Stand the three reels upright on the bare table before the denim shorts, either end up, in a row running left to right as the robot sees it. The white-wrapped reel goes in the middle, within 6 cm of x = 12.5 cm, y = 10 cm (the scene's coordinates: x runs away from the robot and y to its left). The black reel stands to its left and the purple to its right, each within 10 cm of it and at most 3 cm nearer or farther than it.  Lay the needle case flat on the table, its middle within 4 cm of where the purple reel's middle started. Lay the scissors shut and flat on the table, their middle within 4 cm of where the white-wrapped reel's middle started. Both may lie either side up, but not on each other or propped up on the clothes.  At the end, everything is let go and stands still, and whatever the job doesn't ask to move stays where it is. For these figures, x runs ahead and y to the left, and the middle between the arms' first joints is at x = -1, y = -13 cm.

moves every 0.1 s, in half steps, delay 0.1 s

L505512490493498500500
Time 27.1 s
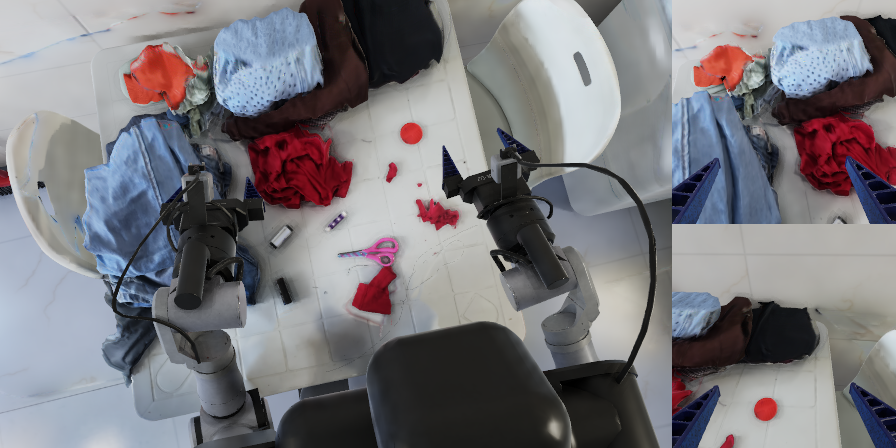C581 R559749331470531590595501532104e604735207 L447746311495559581600502505104e456741205

L511524479485496498500
L523536469477494498500e472494508
L527546460470492497500e464492511
L520532471478498499500
L519532474480498498500
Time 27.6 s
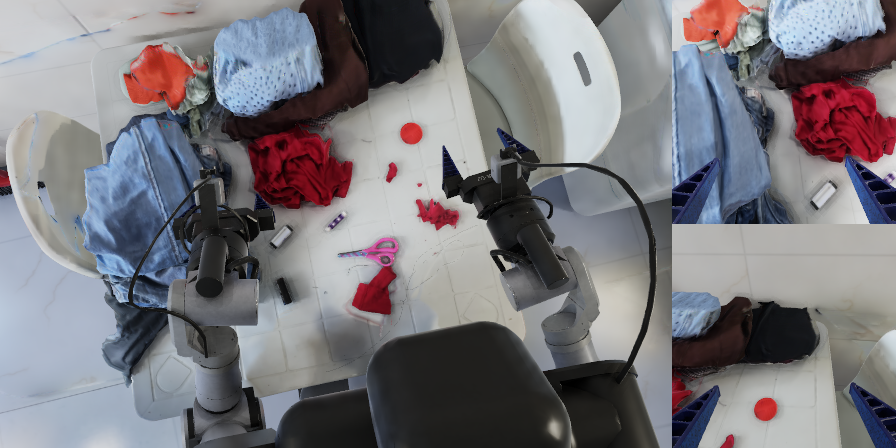C581 R559749331470531590595501532104e604735207 L451754304492572569599501510104e453740207

L521546461472492496500e477492516
L520534471479496497500e465488512
L515534472480498498481
L522546460472492496481
L520534471479494497489e480490517
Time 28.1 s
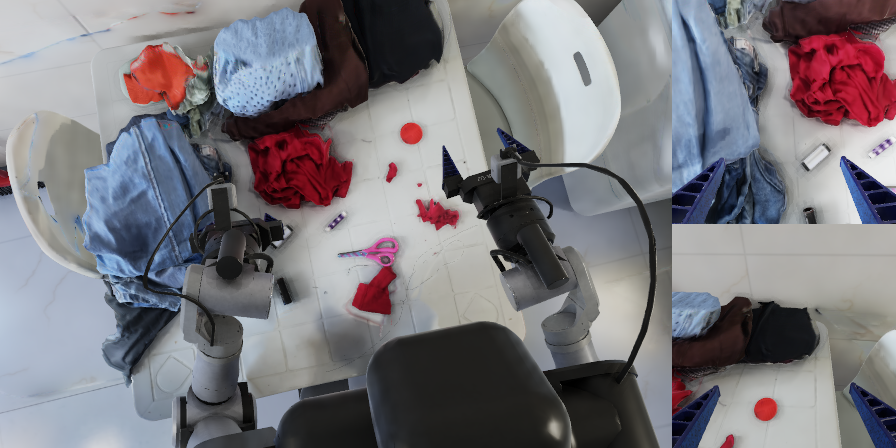C581 R559749331470531590595501532104e604735207 L455764295491585551599501515091e448738210

L520534471479496497474e412462522
L518546461472496496475
L510534470478498499487
L513534471479496497482e461470524
L520544460472494494483e466470528
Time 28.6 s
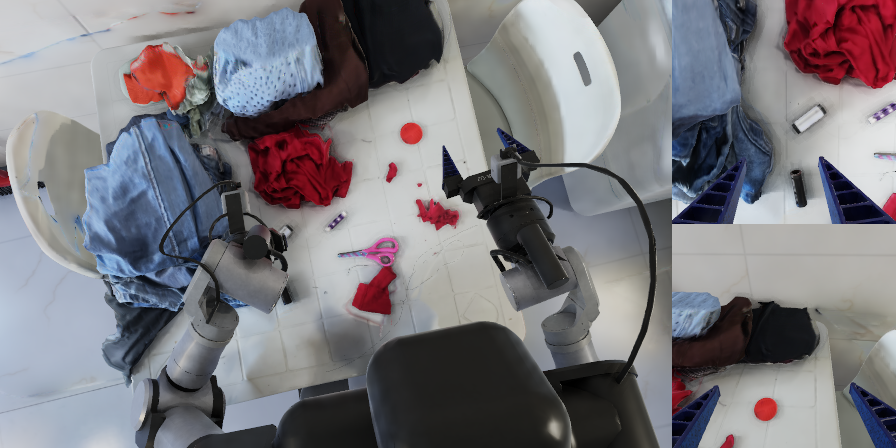C581 R559749331470531590595501532104e604735207 L461774287494595532598500521057e436732216

L513534471480496498491
L515534472479496497495
L522544460472492494500e501492521
L516534469479494497500e490486518
L511530472481496496500
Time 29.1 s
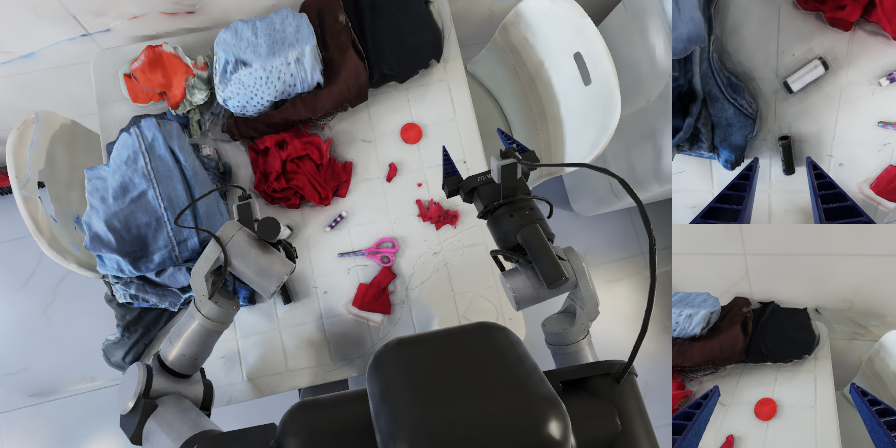C581 R559749331470531590595501532104e604735207 L466784277498599510596500526040e433728221

L516534469479496492500
L518532468480494494500
L509518480487496498500e484482517
L508514483489498497500e475474520
L504514483490500499500
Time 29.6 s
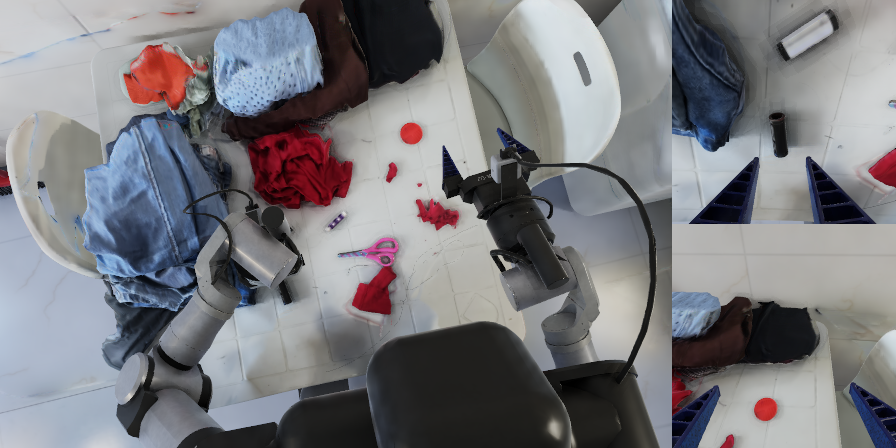C581 R559749331470531590595501532104e604735207 L470790271502600495595499530040e432727224

L510514482489498497500
L509510485491498496500
L506508487493498497500e481478514
L505508490494498499500e474470519
L497508492496500500500
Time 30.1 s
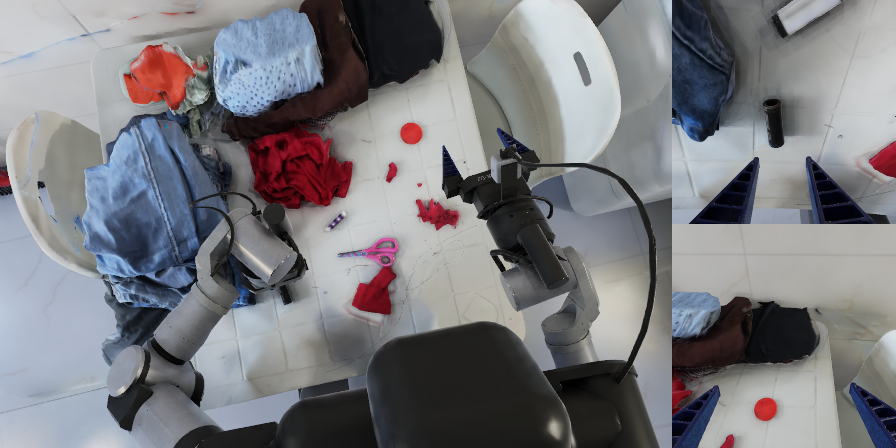C581 R559749331470531590595501532104e604735207 L472793267505599487595499532040e430724226

L504506491494500499500
L503506489494498499500
L503506493e484476517
L502504496e484476517
L494500501
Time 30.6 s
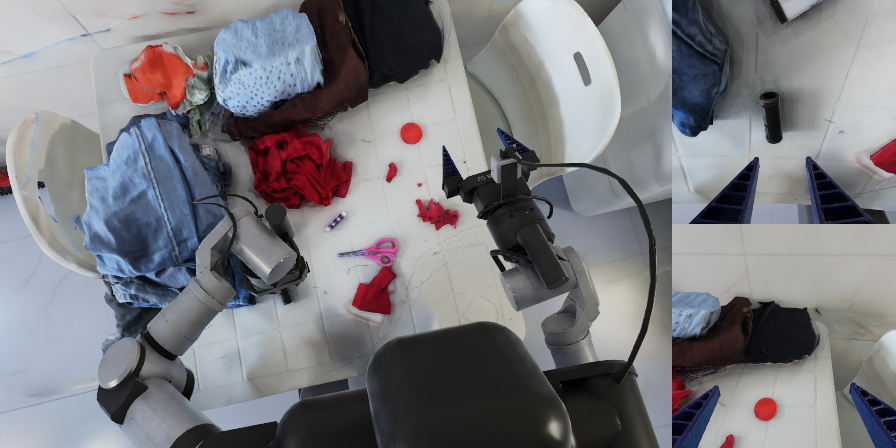C581 R559749331470531590595501532104e604735207 L473795265507598484594499533040e428721229

hold
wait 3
L497514499
L494526499498498501500
L492540495498494501500
L494544494e499500498
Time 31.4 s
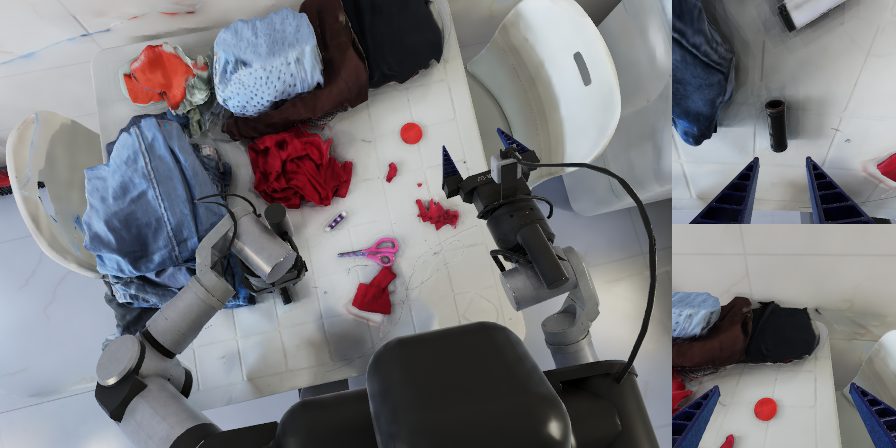C581 R559749331470531590595501532104e604735207 L472798266506599484594500534040e428720229

L493540493497496499500e497498499
L491522496
L494518499
L499520498
L500520496
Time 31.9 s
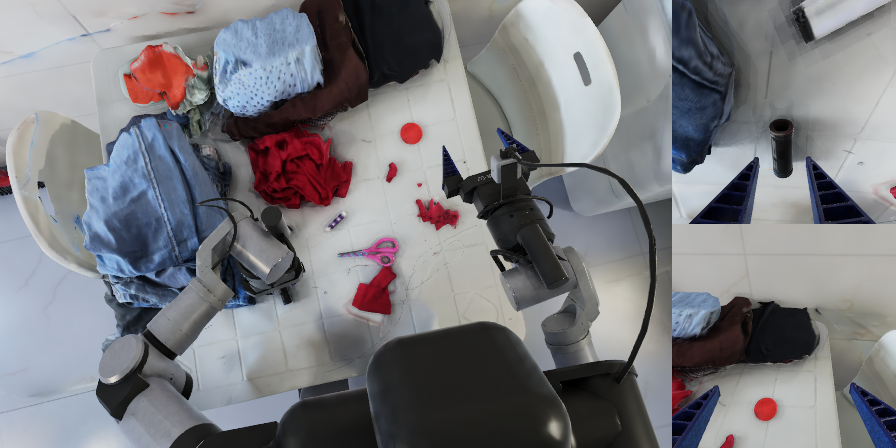C581 R559749331470531590595501532104e604735207 L471805265507598484593500536040e428721229

L501518497
L499516498
L499514498
L499514498
L501514497
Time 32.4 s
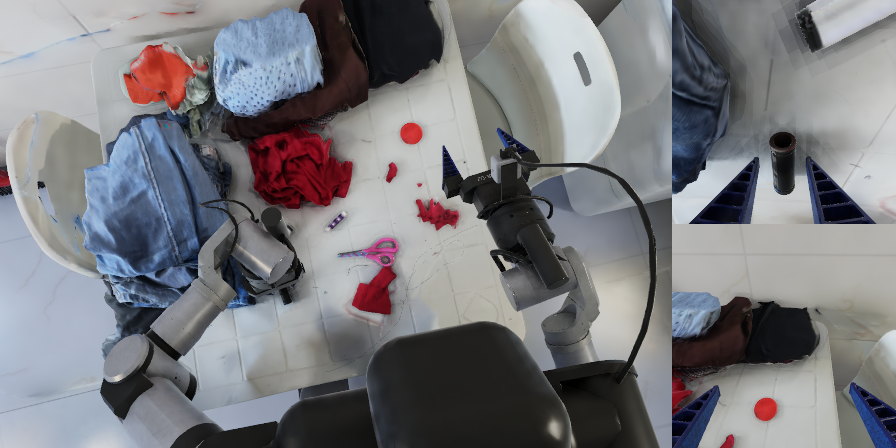C581 R559749331470531590595501532104e604735207 L470809265506598483593500536040e429722229

L501510497
L501504497500498500468
L501504497500498500468
L503504498500500500481
L501502494500500500490
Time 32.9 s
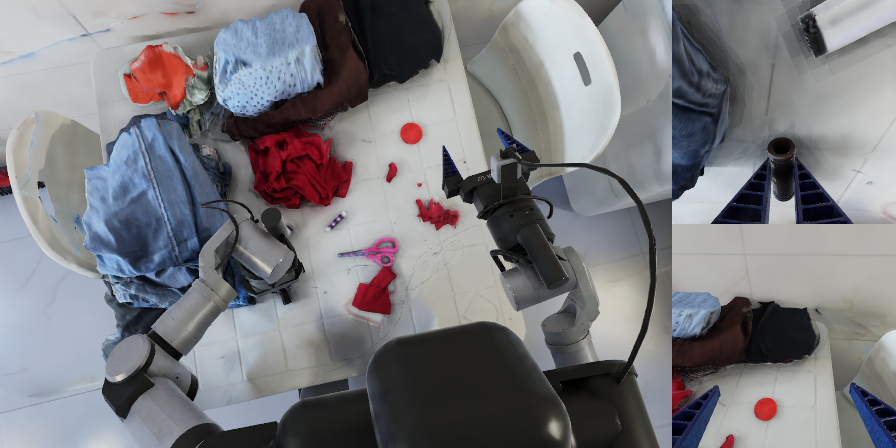C581 R559749331470531590595501532104e604735207 L470810265506598484593500537019e430722229

L501502494499500498490
L500502496499500498490
hold
hold
hold
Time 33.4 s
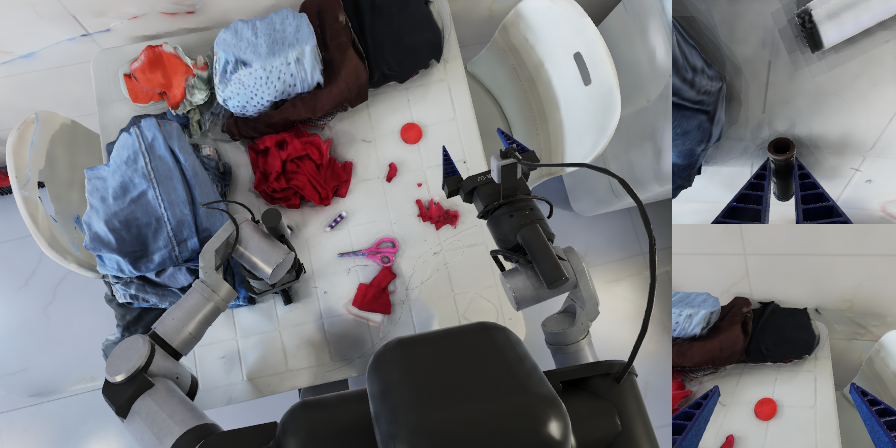C581 R559749331470531590595501532104e604735207 L471810265507598483593500537019e429722228

hold
L499490498507504503490
L497478499514506508490
L502458499524512509490
L502444499531516509490
L505440497534516509490
L507440496534516509490
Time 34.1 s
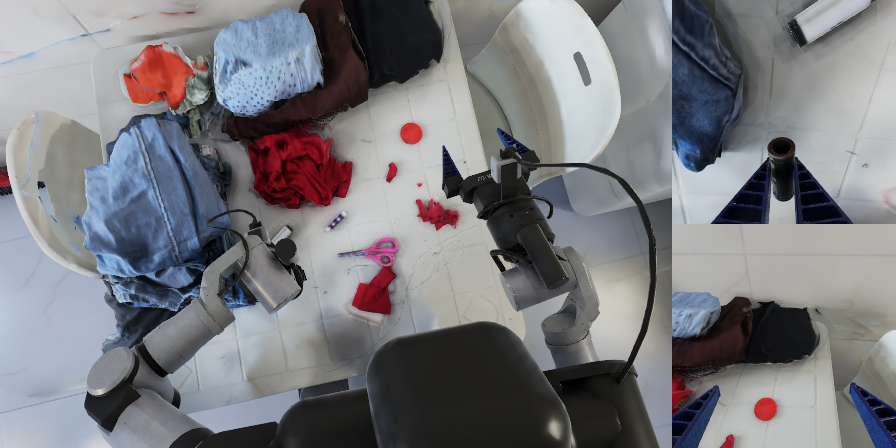C581 R559749331470531590595501532104e604735207 L469801266498600504596501530019e423719223

L502450487533518508490
L495460480535518507490
L486476466534516505490
L481488455531516504490
L475496445531516504490
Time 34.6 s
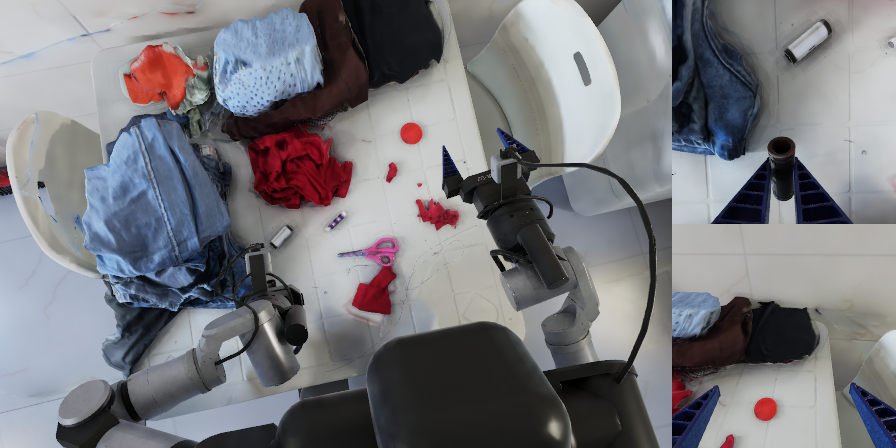C581 R559749331470531590595501532104e604735207 L466790263493592538599501516019e415714209

L475500440533516503490
L470504436530516503490
L469506435530516503490
L465506437530514503490e496446411
L466510434529514501490
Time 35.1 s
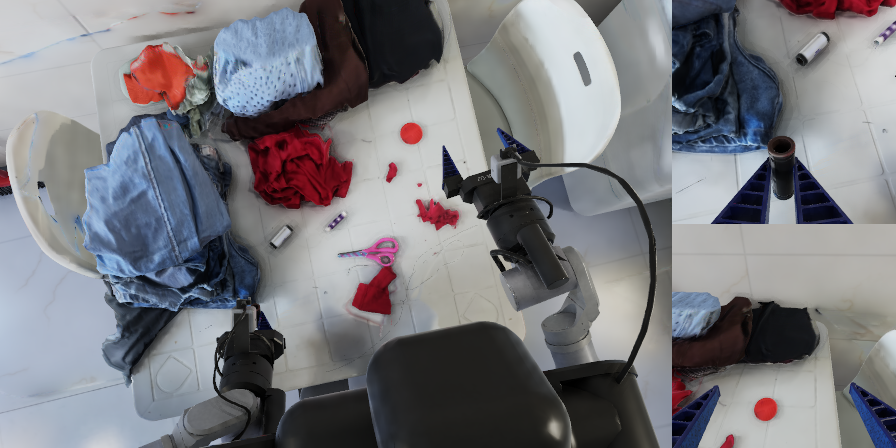C581 R559749331470531590595501532104e604735207 L459788252498574568600501501019e408702185

L462508439532514502490
L462510439530516503490
L465518444531516500490
L465524451532514499490
L473534460529514501490
